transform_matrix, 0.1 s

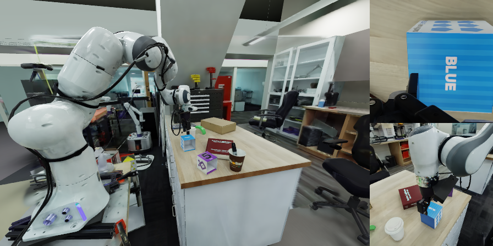R 540 329 119, -2 -10 -99, 9 99 -10, 88. Camera 214 -476 455, 35 89 -28, 93 -37 -2
matrix: -0.996 0.090 -0.018 0.540 0.092 0.990 -0.103 0.329 0.009 -0.104 -0.994 0.119; gripper: 0.088

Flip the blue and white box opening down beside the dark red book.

matrix: -0.997 0.071 -0.022 0.540 0.073 0.992 -0.102 0.330 0.015 -0.103 -0.995 0.119
